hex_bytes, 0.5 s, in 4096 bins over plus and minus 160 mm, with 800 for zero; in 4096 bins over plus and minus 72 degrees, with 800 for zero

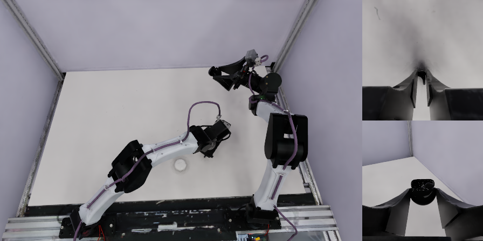R 150 647 594, -89 -18 41, 42 -2 91, 49. L 118 898 372, 28 89 36, 79 0 -61, 15. Camera 918, 0 86 50, 100 0 0

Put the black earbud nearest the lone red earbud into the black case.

800800800800800800E998466FF6798F67FB61CFFF
